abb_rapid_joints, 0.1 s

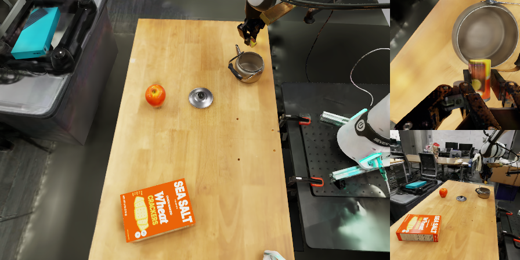R joints -17 13 -27 -134 9 141 -3, 361 -351 137, -4 4 -100, 74 68 -1, 27. Camera 517 366 809, 3 -44 -90, -100 -6 0
MoveAbsJ [-16.8,12.7,-27.0,-133.6,9.5,141.4,-3.4], vmax, fine, tool0;
g_MoveTo 26.6;

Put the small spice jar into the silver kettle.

MoveAbsJ [-15.0,7.6,-27.5,-140.4,7.1,145.7,0.8], vmax, fine, tool0;
g_MoveTo 0.2;
